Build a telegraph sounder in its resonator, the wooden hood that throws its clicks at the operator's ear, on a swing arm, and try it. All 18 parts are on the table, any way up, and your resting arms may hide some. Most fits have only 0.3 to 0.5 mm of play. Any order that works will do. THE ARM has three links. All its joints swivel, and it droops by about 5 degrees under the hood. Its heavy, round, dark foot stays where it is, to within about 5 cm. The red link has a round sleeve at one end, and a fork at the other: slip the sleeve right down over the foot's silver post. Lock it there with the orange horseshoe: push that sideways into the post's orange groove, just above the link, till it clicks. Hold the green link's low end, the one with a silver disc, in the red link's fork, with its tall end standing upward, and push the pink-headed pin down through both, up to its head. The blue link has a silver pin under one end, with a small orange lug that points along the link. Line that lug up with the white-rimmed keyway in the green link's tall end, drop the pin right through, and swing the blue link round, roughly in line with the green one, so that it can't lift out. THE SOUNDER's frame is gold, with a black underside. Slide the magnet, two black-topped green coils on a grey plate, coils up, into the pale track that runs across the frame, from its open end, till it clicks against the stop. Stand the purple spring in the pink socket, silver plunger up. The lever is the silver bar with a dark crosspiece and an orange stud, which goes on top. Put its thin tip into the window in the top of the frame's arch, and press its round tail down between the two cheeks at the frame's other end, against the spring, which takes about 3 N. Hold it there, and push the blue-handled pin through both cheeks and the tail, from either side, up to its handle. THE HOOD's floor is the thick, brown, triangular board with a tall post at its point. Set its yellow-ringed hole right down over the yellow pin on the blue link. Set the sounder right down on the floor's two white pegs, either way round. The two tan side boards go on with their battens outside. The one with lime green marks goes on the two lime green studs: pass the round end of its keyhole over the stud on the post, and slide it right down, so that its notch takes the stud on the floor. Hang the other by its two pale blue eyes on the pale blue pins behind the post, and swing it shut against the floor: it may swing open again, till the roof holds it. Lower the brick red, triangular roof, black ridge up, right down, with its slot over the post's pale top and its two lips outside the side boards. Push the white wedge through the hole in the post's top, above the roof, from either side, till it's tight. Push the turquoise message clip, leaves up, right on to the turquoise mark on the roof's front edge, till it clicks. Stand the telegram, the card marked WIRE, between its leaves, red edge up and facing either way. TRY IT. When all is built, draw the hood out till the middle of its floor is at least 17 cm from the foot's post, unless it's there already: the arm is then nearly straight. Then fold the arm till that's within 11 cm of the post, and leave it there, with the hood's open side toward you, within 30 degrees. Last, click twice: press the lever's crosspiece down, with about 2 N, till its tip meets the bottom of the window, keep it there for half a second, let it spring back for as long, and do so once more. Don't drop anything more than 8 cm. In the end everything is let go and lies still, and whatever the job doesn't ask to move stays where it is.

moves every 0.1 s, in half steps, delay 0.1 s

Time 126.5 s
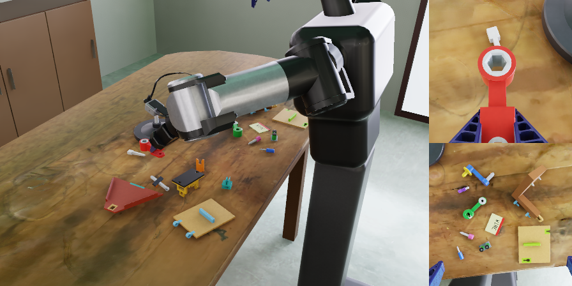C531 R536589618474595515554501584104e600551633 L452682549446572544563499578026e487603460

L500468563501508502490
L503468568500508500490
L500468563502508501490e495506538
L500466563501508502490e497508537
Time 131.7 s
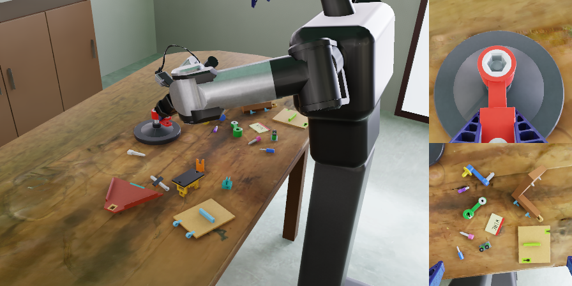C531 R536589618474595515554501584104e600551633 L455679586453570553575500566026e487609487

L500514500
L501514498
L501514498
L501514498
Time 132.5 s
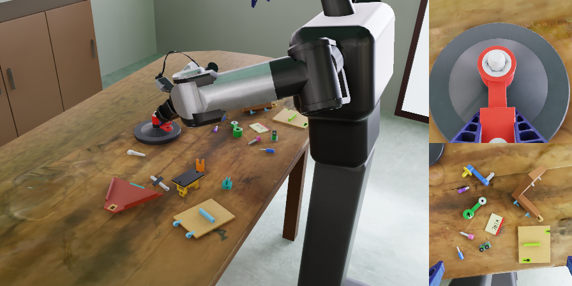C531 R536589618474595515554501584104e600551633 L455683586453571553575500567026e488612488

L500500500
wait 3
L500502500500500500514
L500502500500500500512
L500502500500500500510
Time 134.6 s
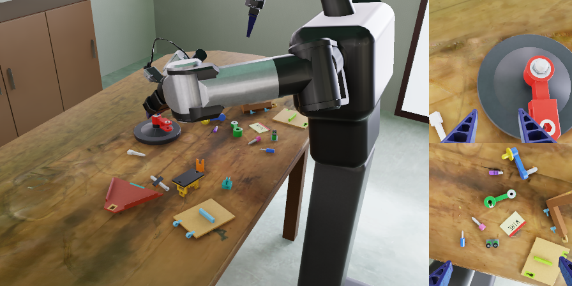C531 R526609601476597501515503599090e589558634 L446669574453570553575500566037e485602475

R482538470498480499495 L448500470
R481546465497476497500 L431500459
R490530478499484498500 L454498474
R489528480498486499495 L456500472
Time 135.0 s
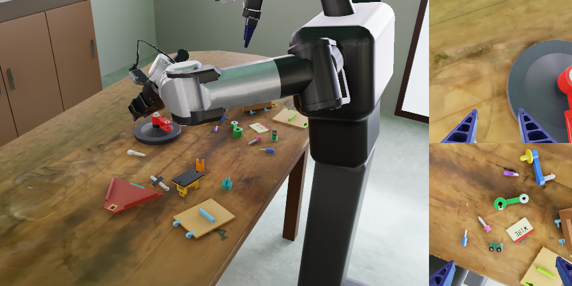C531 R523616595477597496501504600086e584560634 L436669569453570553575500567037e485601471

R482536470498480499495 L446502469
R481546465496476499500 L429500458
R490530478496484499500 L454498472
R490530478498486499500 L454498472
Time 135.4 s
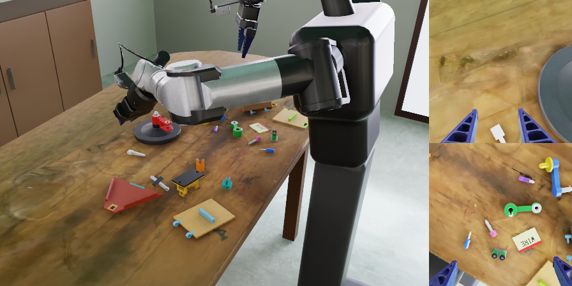C531 R519623590478597491487506599081e580563634 L425670563453571553575500567037e485600470

R482538470498478499500 L446502469
R483546466496476499500 L430502461
R488528478498486499500 L454500472
R487532475498484501491 L463520478e502524507
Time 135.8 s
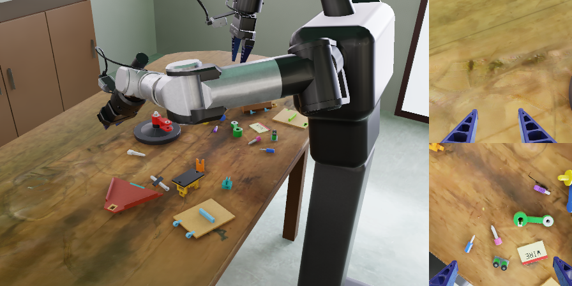C531 R516630584480597487474507596081e575567633 L415670557453571553575500567037e485601470

R479544465495476503491 L462540480e504538516
R483546466496476499495 L462546474
R481544465498476501495 L477522485
R477550460495474503495 L492504493
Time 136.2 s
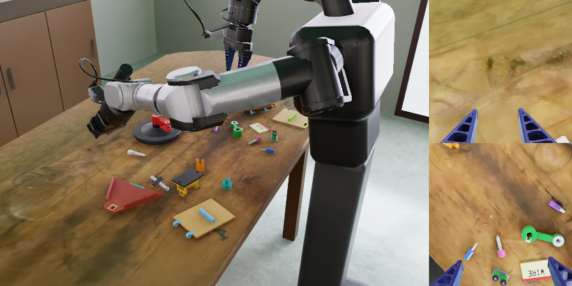C531 R511638577480596481456509590071e569572632 L409677554453571553575500567037e485606472

R483544466496478501500
R481544467495478503495
R476548462494472505495
R482544468495478503500
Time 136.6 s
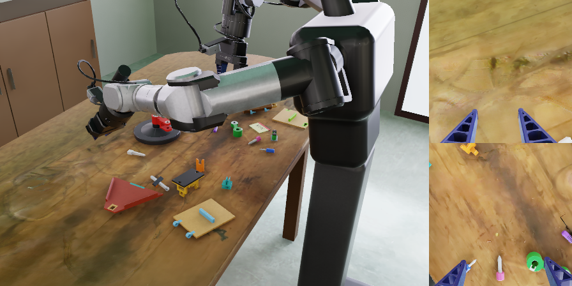C531 R507648569482595474439510579064e563578629 L409677554453571553575500567037e486606473

R481544467495480503495e475544486
R478550460496474505495e472550483
R484542464494478505500
R481542465494478505495
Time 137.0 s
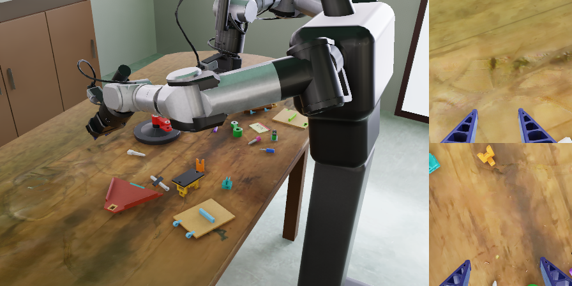C531 R503656562484593468426510567059e558586626 L409677554453571553575500567037e486606473

R476550462494474507495
R483544466494480505500
R480544469496480505495
R476550462496474507495
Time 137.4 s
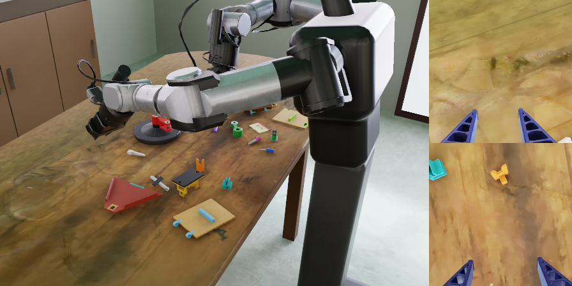C531 R498665555485592463415508552053e554593622 L409677554453571553575500567037e486606473

R483544466494480505500
R481544467494480507495
R479544467493478508495
R484544468494482505500
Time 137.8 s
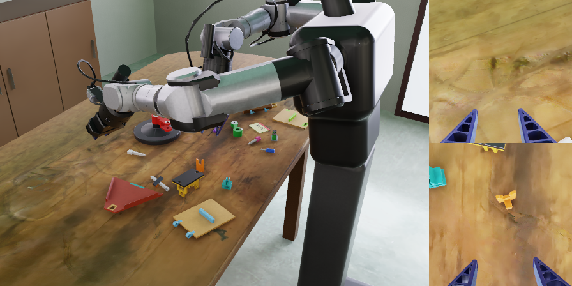C531 R494674547488589456407505536046e551600617 L409677554453571553575500567037e486606473

R488524484497490503500
R491520487499492504495
R490522485498490506495
R493522481497490503500e496528484
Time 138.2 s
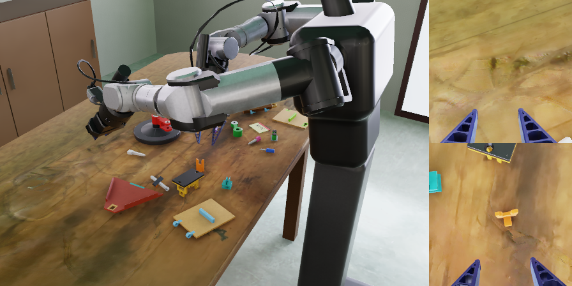C531 R492679543488588454404502528041e549604614 L409677554453571553575500567037e486606473

R491518487498492501500e498524487
R493514488498494501500
R495512490498496501500
R495512490497496503500
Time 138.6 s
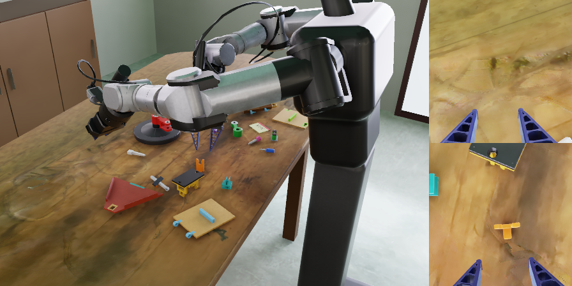C531 R490682541489587452403501523041e548608611 L409677554453571553575500567037e486606473

R495512490498496501500
R497512491499494502500
R498508493
R501504498
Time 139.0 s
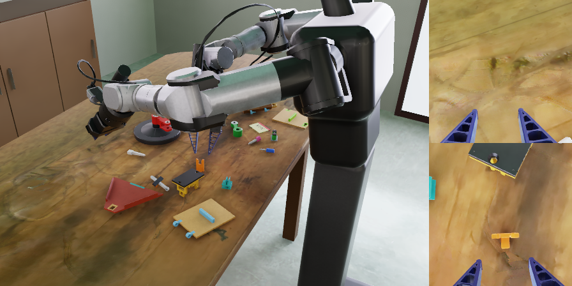C531 R489684539490587451402500520041e548609609 L409677554453571553575500567037e486606473

hold
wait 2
R496518493
R494530486
R498528487
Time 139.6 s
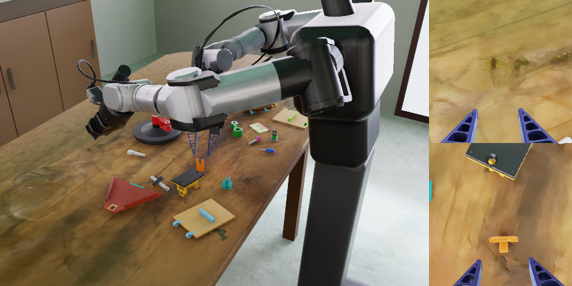C531 R489687538490587451402499520041e547610608 L409677554453571553575500567037e486606473

R497522491
R496520493498498499500
R498518491
R498514493
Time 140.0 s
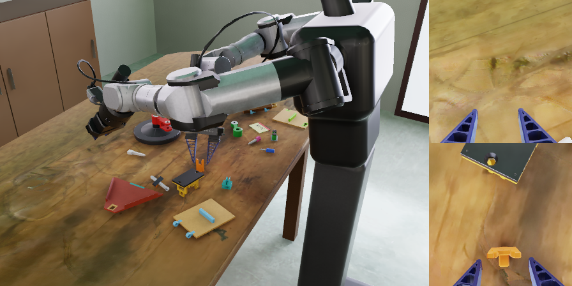C531 R488691536490586451402500519041e547613605 L409677554453571553575500567037e486606473

R498512491
R498514493
R500514494
R499512496
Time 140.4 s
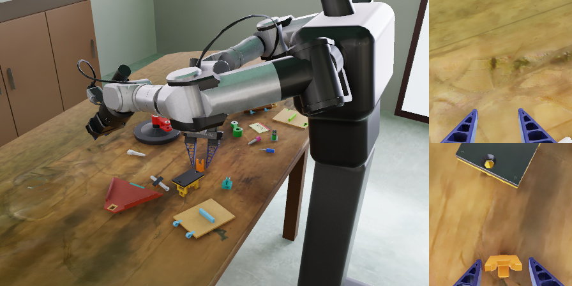C531 R488694535490586450402500519041e546614603 L409677554453571553575500567037e486606473

R499506498
hold
R501500498500500500460
R501500498500500500460
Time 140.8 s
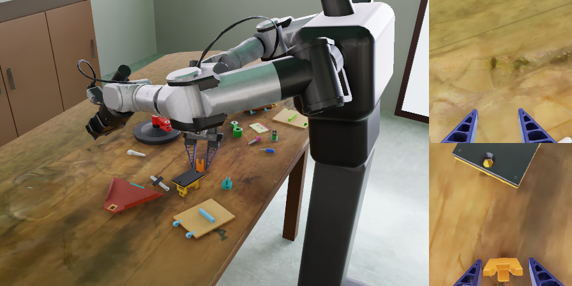C531 R488694534490586450402500519026e546615603 L409677554453571553575500567037e486606473

R501500498500500500474
R501500498500500500477
R500500500500500500477
R500500500500500500477
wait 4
R500476500
R502452501
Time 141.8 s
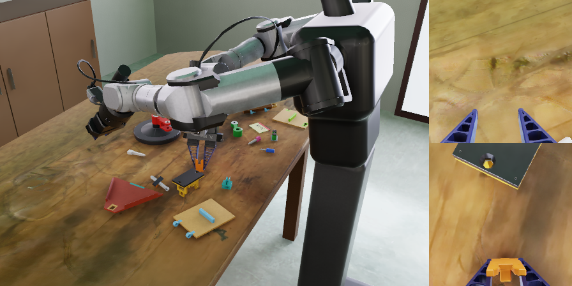C531 R488693534491586451402500519024e546614604 L409677554453571553575500567037e486606473

R497446518499510496490
R499456533497520489490
R498466541496528484490
R499470539497530482490
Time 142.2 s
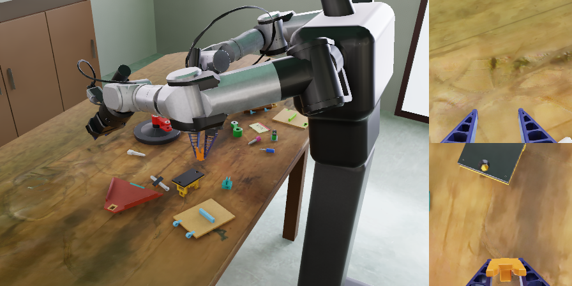C531 R488684539491586450406508532024e547610608 L409677554453571553575500567037e486606473

R499474539495532482490
R496474541494532484490
R498474543495532482490
R499476539495534482490
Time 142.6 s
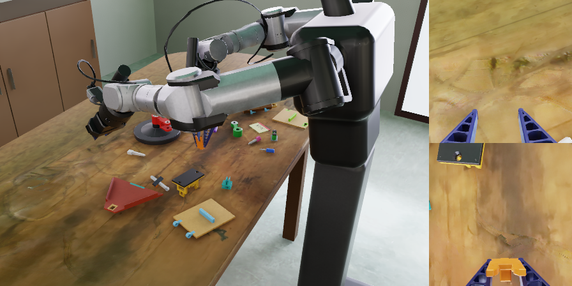C531 R489680547491586449417522552024e549607612 L409677554453571553575500567037e486606473

R496474541495534482490
R498474541495532482490
R496474543494534484490e515500521
R498474543492534483490e517502522
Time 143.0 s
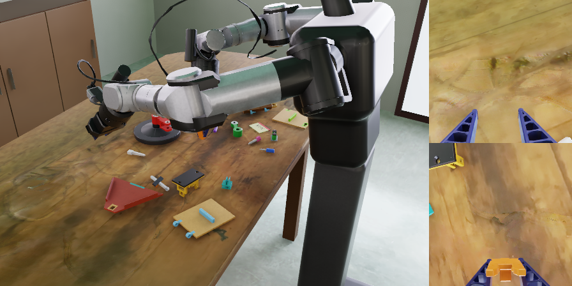C531 R488675556490585449437534570024e551605616 L409677554453571553575500567037e486606473

R501476540492532483490
R498476541492534483490
R498474541492534483490
R500476542492534483490
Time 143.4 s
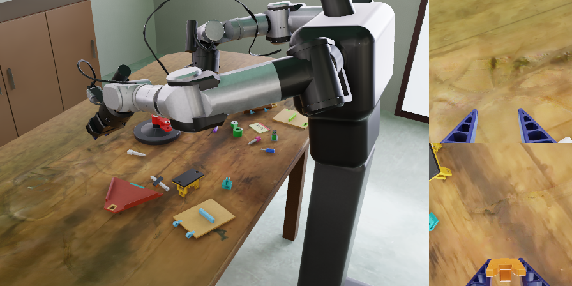C531 R489670564488584447461545580024e555604621 L409677554453571553575500567037e486606473

R500476542491532483490
R500476542491532483490
R498476543492534483490
R500476542491534483490
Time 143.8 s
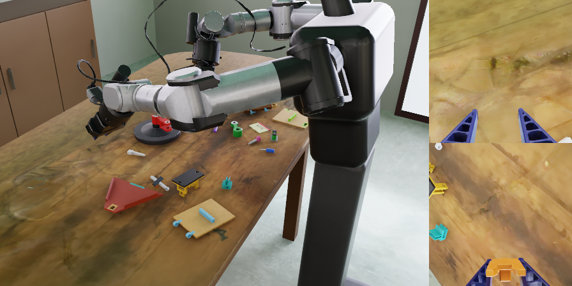C531 R489666572486582445488554584024e558602625 L409677554453571553575500567037e486606473

R500476542490534485490
R500476542490534485490
R501474540490532485490
R500476542490532485490
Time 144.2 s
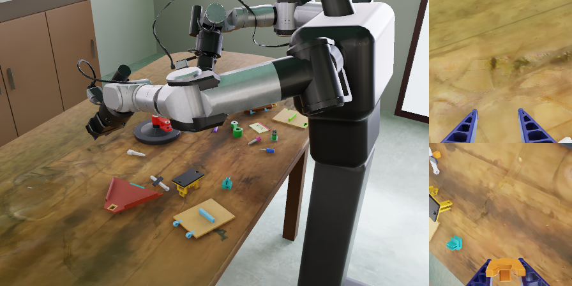C531 R489661580482580443515559579024e562601628 L409677554453571553575500567037e486606473

R498476543488534484490e519504514
R500476542488534484490e521504515
R496476543488534486490
R494476542488532486490
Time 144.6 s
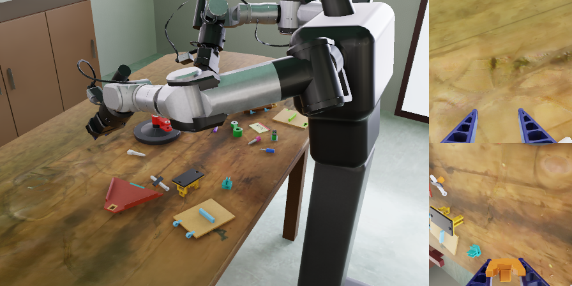C531 R489656588477578442541562567024e565601631 L409677554453571553575500567037e486606473

R490480541488532486490
R484482541486534485490
R473490534486534485490
R465496527486534485490
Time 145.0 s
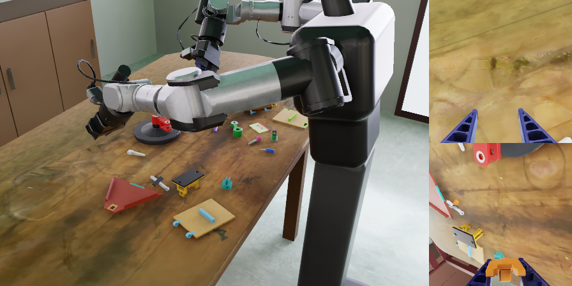C531 R485654596471575441562562548024e566600631 L409677554453571553575500567037e486606473

R459502513485532487490
R456506508485532487490
R456512500485532487490
R456514495485534487490
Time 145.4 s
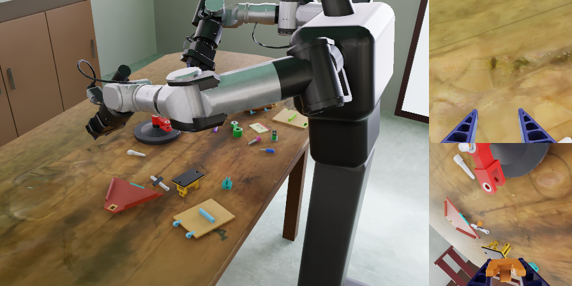C531 R477656597464572440577559525024e562602629 L409677554453571553575500567037e486606473

R459516492483532487490
R463518491483532489490
R463520491483532489490
R464520489483530489490
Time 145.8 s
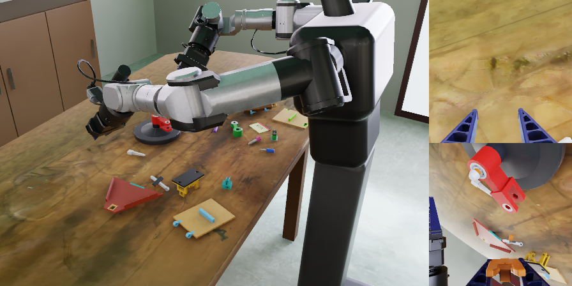C531 R468659595456568441585553498024e560605626 L409677554453571553575500567037e486606473

R462518489481532488490
R461518491481532488490
R462520489482530490490
R461520491482532490490
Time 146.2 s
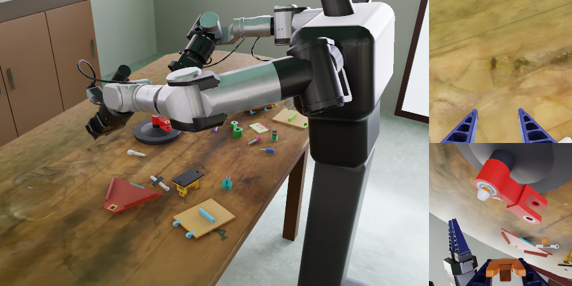C531 R460663593448564444585543471024e559609623 L409677554453571553575500567037e486606473

R464520489480532490490
R464518487479530492490e497530482
R464518487479530492490e496530480
R460514488477530493490
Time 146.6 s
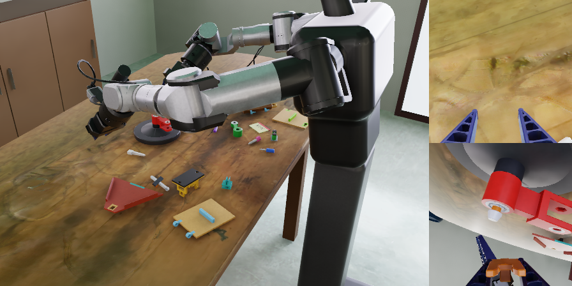C531 R452668591440560448578531445024e558614620 L409677554453571553575500567037e486606473

R460516488479530494490
R461518492477532493490
R463520491479530494490
R465520492479528494490
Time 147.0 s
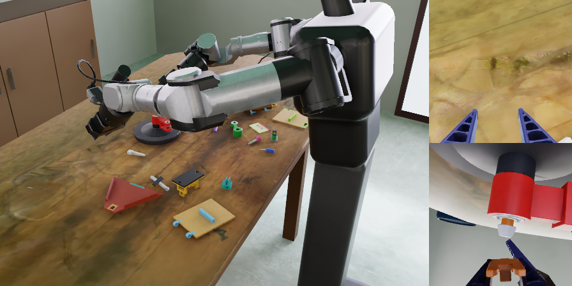C531 R443671588431555453564517425024e557618616 L409677554453571553575500567037e486606473

R479512494488518497490
R482510497490516497490
R480508496488516498490
R483510495488514498490
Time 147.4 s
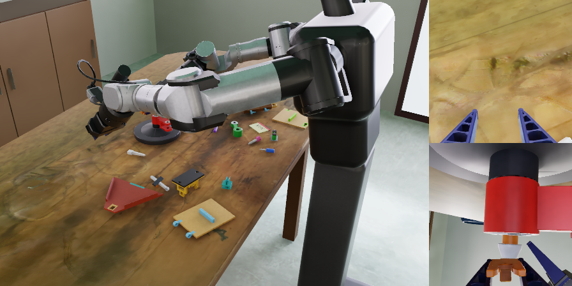C531 R439674587426553458554508416024e555621613 L409677554453571553575500567037e486606473

R485508500490512497490
R489502501494508498490
R495504503496506501490
R499508504496506501490
